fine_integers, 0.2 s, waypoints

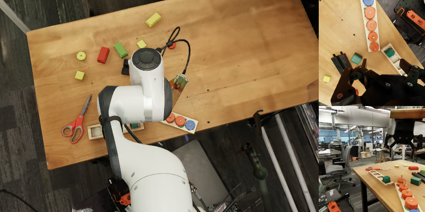R 378 -117 143, -3 5 -100, -59 81 6, 81. Camera 119 -40 1118, 23 -11 -97, -44 -90 0
37822,-11705,14326,9667,-29724,-926,8100

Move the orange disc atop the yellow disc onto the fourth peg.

35976,-14601,13734,11664,-29170,-6,8100
